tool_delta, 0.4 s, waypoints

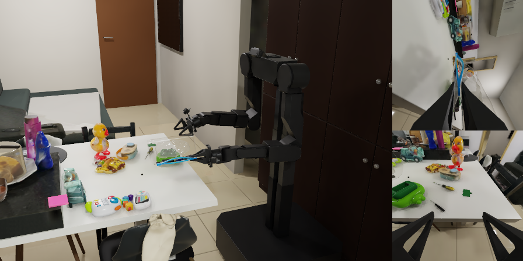R -101 738 2010, -87 37 -31, -34 -1 94, 99. L -19 739 1642, -99 7 -15, -10 -98 17, 13. Camera 820, 0 34 94, 100 0 0

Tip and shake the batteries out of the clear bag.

L504508501498499510487
